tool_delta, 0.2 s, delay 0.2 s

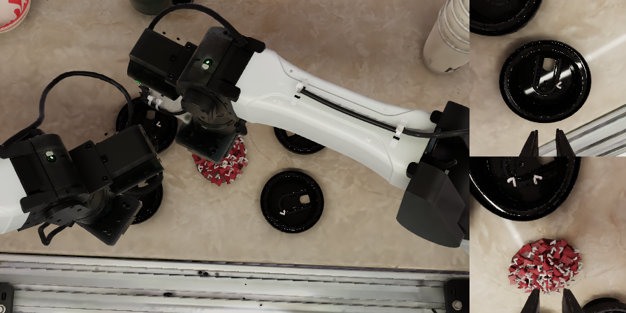R -15 801 231, -2 100 1, 47 0 88, 21. L -156 803 127, 6 100 4, 82 -3 -57, 18. Camera 860, 1 97 24, 100 -1 0

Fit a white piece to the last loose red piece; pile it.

R451527491499501483511 L515506502499501500501
